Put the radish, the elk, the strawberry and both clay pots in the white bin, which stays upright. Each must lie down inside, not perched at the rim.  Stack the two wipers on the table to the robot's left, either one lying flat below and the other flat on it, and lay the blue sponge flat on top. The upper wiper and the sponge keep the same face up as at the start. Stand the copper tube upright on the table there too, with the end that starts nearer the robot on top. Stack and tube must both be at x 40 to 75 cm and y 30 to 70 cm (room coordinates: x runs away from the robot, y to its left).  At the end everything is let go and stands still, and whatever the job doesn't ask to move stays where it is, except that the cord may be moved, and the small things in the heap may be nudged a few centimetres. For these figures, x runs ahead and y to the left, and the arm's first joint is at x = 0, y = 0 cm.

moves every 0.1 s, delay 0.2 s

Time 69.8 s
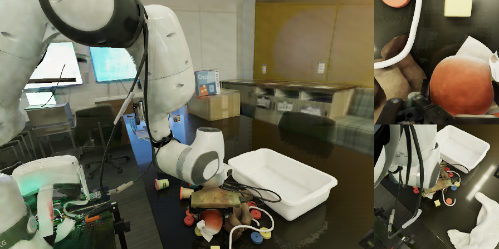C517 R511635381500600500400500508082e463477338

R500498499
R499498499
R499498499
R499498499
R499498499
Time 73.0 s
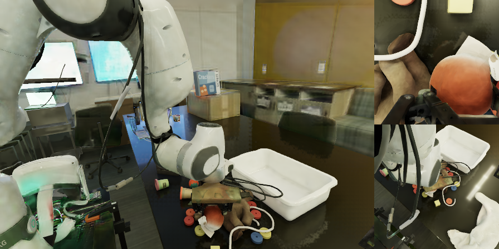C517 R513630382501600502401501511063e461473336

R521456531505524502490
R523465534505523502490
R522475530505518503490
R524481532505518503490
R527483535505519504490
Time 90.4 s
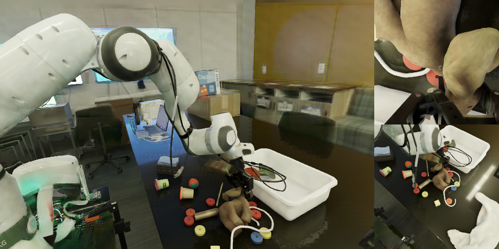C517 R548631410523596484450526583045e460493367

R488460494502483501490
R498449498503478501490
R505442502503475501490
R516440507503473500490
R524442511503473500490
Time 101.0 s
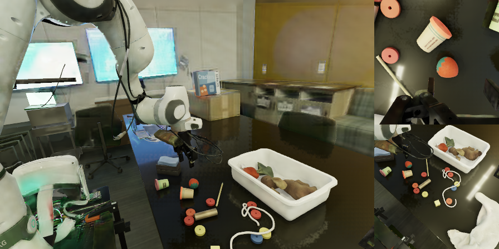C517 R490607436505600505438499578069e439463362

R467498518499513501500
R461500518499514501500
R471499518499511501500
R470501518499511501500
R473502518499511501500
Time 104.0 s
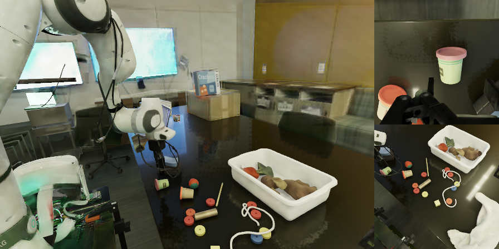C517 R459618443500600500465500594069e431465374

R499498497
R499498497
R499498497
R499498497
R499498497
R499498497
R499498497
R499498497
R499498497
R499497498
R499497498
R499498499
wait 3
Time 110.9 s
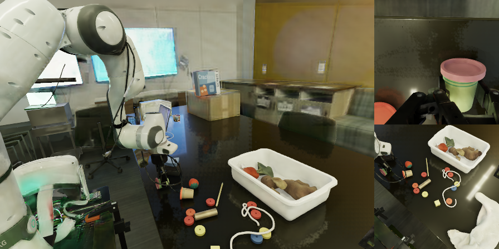C517 R460635443500600500463500593043e436476381

R545462480
R541472481500497500490
R527484487
R526488490
R529488491500497501490
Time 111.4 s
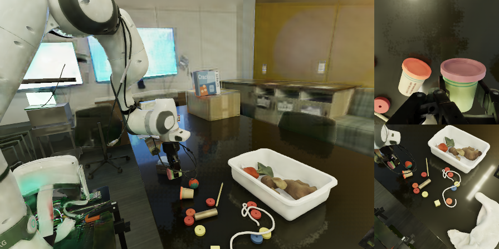C517 R477619437503600499464502593043e437467371

R535486491
R532488495
R534487495500498500490
R536488495
R540487494
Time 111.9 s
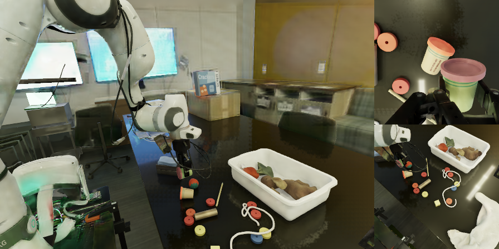C517 R489615431504600499463503593043e440466366

R534489496
R536489496
R538489496501498501490
R542489495
R534492498501497501490
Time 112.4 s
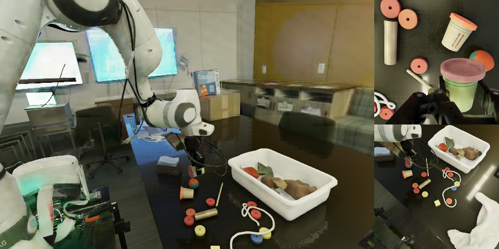C517 R503610426505600498463504593043e443465362

R536493498
R537494498501497501490
R543493497
R536497500
R539497500501498501490
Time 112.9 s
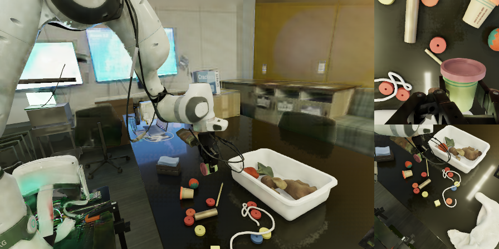C517 R515605421507600498463505593043e446465359

R540498500
R545497499501497501490
R538499500502497501490
R540499499502497501490
R542498499501497501490
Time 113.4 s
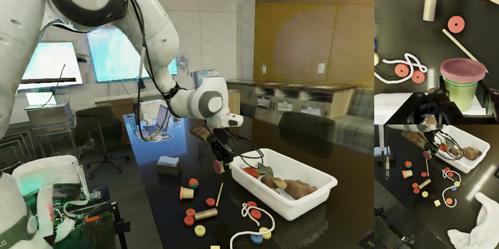C517 R530600415508600497463506593043e449467356

R546497498
R540498501
R541499500502498501490
R543499499502498501490
R547498498502497500490
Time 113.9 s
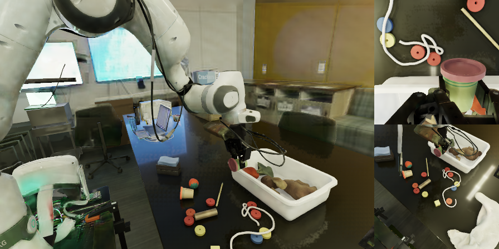C517 R543597411509600497463506593043e453470354

R540500500502497501490
R541499500502497501490
R543499500501497501490
R548497499501497500490
R541500501502497501490
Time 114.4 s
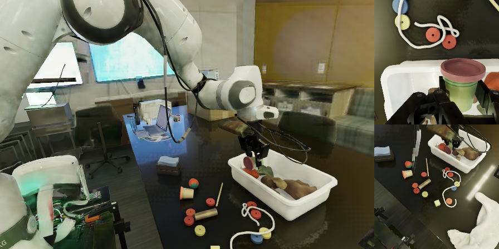C517 R557593406511599497463507593043e458475352

R542506501502497501490
R545512500502497501490
R550515499502496500490
R541516502502496500490
R532529505502496500490
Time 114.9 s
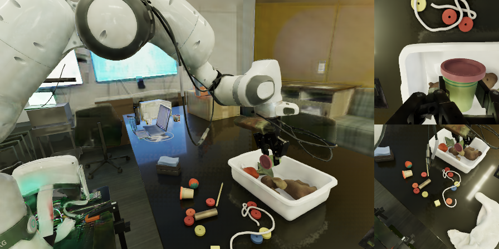C517 R571590401511599496463508593043e463483351

R524541508502497500490
R520551509502497500490
R517543510502496500490
R514545511502496499490
R512546512502496498490
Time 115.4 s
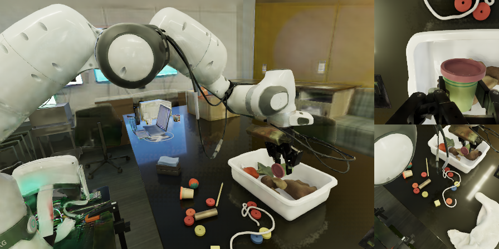C517 R579597398511599496464508593043e468494352

R511551513502496497490
R510543513502496497490
R510544512501496496490
R509542512501496496490
R509541512500496496490
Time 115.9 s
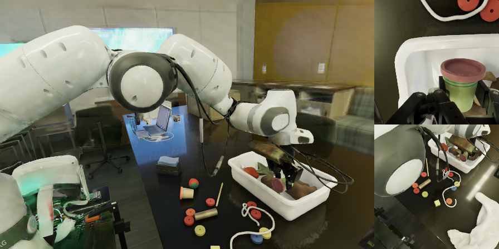C517 R581614398510599497464507593043e471506353

R508533512500496496490
R509530512500496496490
R509526512500496497490
R508524511500496497490
R508523510500496497490
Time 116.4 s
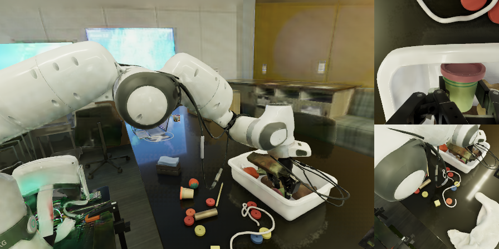C517 R581624398511599497463507593043e472514354

R506521510500496497490
R506517510500496497490
R506516510500496497490
R506515510500495497490
R505517510500495497490
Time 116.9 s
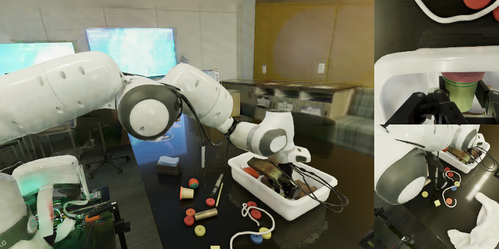C517 R581630398511599497464507593043e472519354

R505517510500495497490
R505515510500496497490
R505512510500496497490
R505510510500496497490
R505509510500496497490
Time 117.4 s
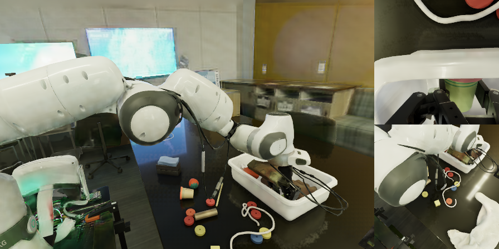C517 R582632398512599497464507593043e472522354

R504509510500496497490
R503508509500496498490
R502506507501497499490
R502503504
R502500500
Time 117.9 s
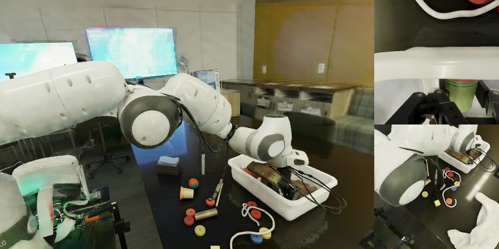C517 R582634400514599497461508592043e472525355

hold
hold
hold
hold
hold
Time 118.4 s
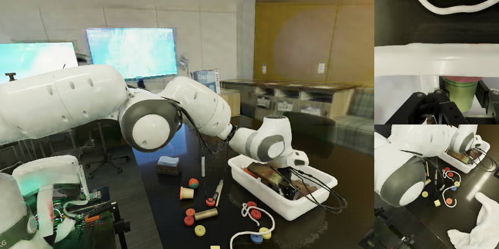C517 R583634401514599498460508591043e472527356

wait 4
R498500501
R498500501
R498500501
hold
hold
hold
R499500500499500500517
R499499500499500500517
R499499500499500500517
R499499500499500500511
hold
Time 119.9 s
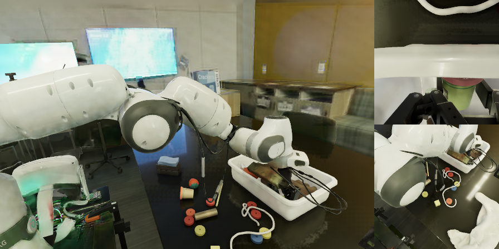C517 R583635401514599499460507592053e472527356

hold
hold
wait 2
R500498499
R500499498
R500499498
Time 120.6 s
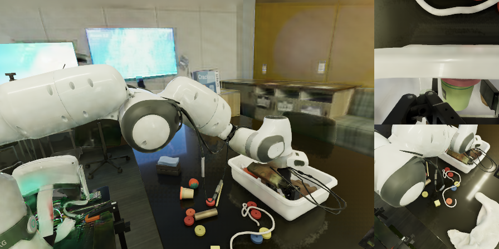C517 R583635401514599499460507591060e472527356

R500500497
R500500497
R500500498
hold
hold
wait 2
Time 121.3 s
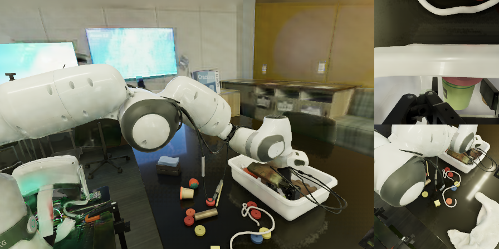C517 R583634401514599498460507591060e472526356

R499486500
R499473500
R498453500
R495438500
R485430503499495502500
R475428505498490503500
R457438511498483505500
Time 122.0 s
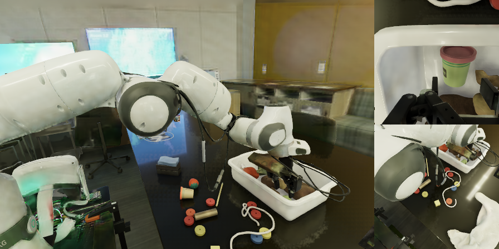C517 R584622402516599498460508591060e471516356

R443448519498477506500
R437468521498476506500
R438482520498477505500
R442492519499478504500
R461497513500484502500
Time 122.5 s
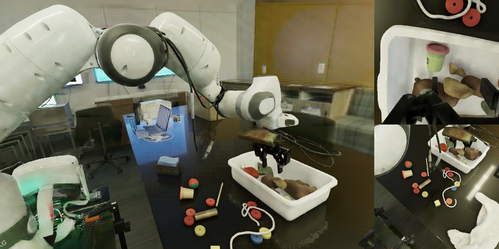C517 R571601408512599497443509582060e466492355

R465500515501484501500
R466502517502483501500
R463503522502481501500
R473501519503485500500
R472501521503485500500
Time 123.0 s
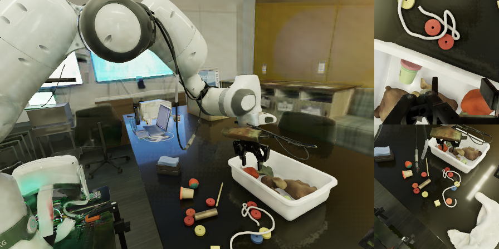C517 R554601412507600495428509569060e461482355

R470501522503484500500
R465502525503481500500
R475500521503485500500
R474500522503485500500
R473500523503484500500
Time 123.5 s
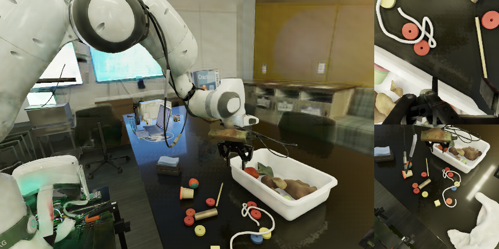C517 R542603417505600496418507557060e458477355

R468501526503482500500
R477500523503485500500
R475500524503485500500
R474500525504483500500
R469502528504482500500
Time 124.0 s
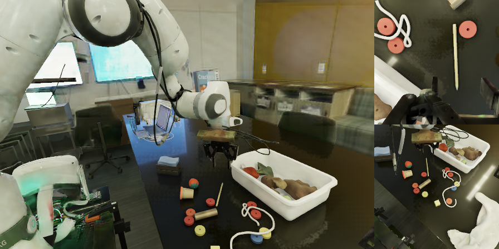C517 R527605423503600495409505542060e455474356

R478500524504486500500
R476501525504485500500
R475502526505484500500
R471504528505482500500
R469507529505482500500
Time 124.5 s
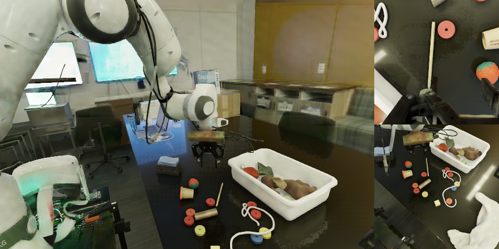C517 R514608429501600495403502526060e453472358

R471507529505483500500
R476506527505484500500
R488503522505488500500
R494504520505492500500
R498506519505495499500
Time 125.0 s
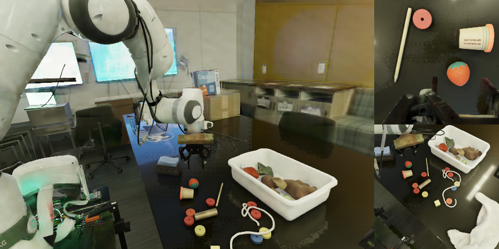C517 R500612435500600496400500508060e451472360

R499507520505496499500
R499508521505496499500
R501508521505497499500
R504510520505498499500
R507511519505499499500
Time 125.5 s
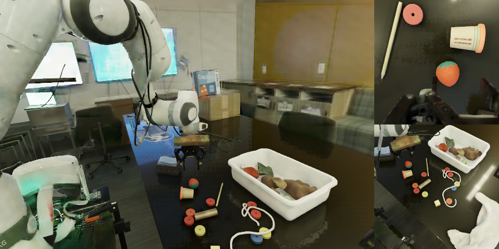C517 R496614436499600496400499502060e451472361

R509513519505499499500
R510513519505500499500
R511511519505500499500
R511508519505500499500
R512505520505500499500
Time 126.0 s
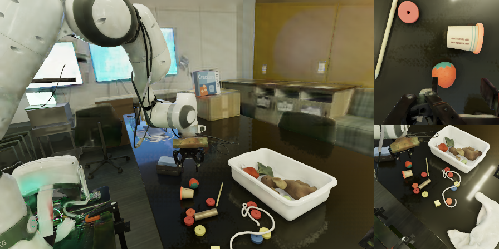C517 R494616436499600496400499501060e451473362

R512504520505500498500
R512503520505500498500
R512503520505500498500
R511504517504500499500
R509504513
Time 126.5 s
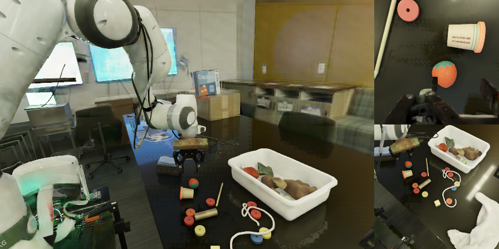C517 R495617437500600497400500501060e451474362

R506503508
R503501504
hold
R499498500
R498498499
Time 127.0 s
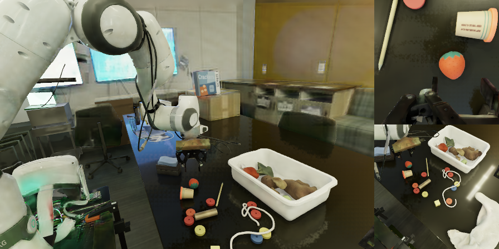C517 R497618441500600500400500501060e453476363

R498498498
R498498498
R498498498
R498498498
R498498498
R498498498
R498498498
R498498498
R499498497
R499498497
R499498497
R499498497
R500499498
R500499498
hold
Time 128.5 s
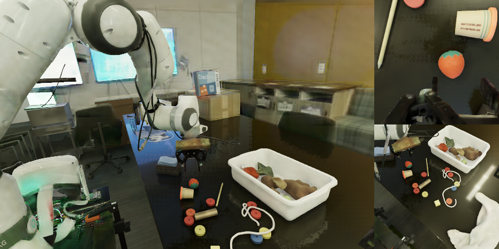C517 R497618441500600500400500501060e453476363

hold
hold
hold
hold
hold
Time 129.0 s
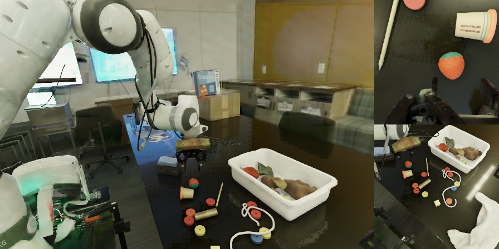C517 R497618440500600500400500501060e453476363

R500512500
R501524499
R501534500
R503539501
R505539504
R506531507
R508527510
R509523511
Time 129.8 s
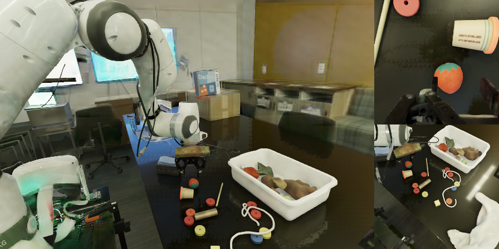C517 R495625438498600499400498500060e455479364

R509522511
R508522510
R508520510
R508520509
R508520509
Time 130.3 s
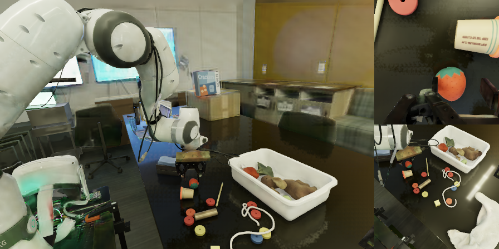C517 R495631438498600499400498500060e456483365

R508520509
R508518509
R508515509
R508513509501502497500
R508512509500502497500
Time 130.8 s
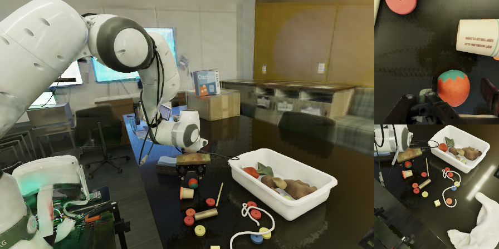C517 R495634438498600499400498500060e457486366

R506510507
R503508506
R502504503
hold
R501499499
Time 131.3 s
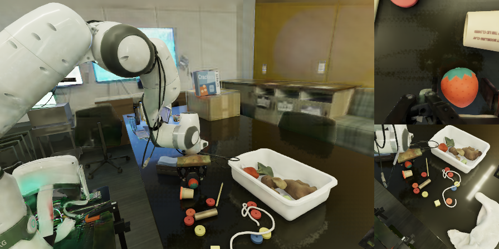C517 R497637440500600499400500501060e457488369

R500498498
R499498499
R499498498
R499498498
R499498498
R499498498
R499498498
R499498498
R499498498
R499498498
R499498498
R498498499
R498498499
R498498499
R498498499
R498498499
hold
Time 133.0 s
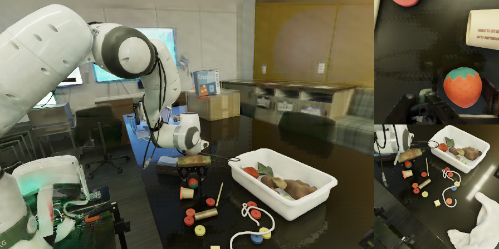C517 R498637440501600499400501502060e457489369

hold
R499500500501500501460
R500500501501500501460
R500501501500500501460
R501501501500499500460
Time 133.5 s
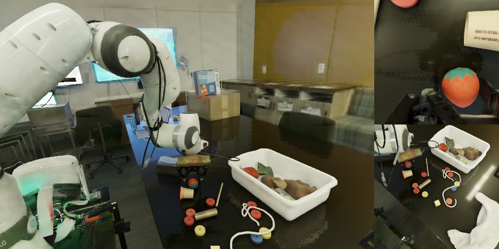C517 R497637440501600499400501501056e457488369

R500501501500499500460
R500501501500499500460
R500501501500499500460
hold
hold
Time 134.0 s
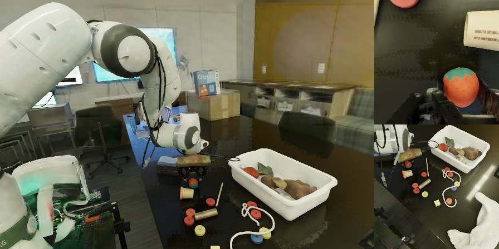C517 R497636440500600500400500502046e458488368

hold
hold
hold
hold
hold
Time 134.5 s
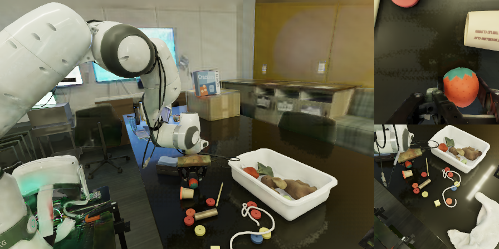C517 R497636440500600500400500501046e457488368

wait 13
R503487499
R505474499
R518458494500506500490
R529444488500511500490
R542439480500516500490
R550440475500518500490
R547450475500517501490
R541461478500516502490
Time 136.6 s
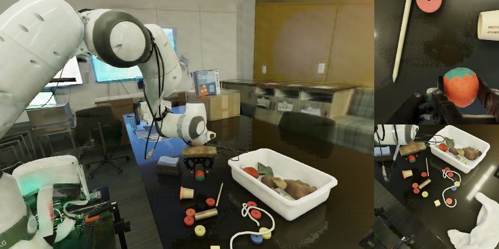C517 R506626440502600501400502509046e456483365

R535469482500515502490
R521479489500511502490
R522480489500511502490
R526478488500513502490
R533475486500515501490
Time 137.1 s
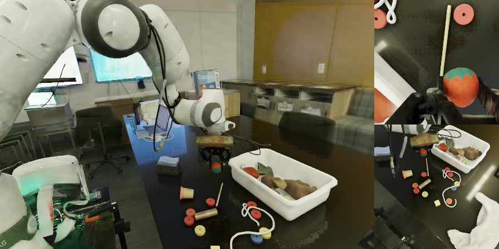C517 R524612432503600501404503527046e457479359

R527480488499512501490
R528481487499512501490
R530481487500513501490
R535479486500515501490
R528485489500512502490
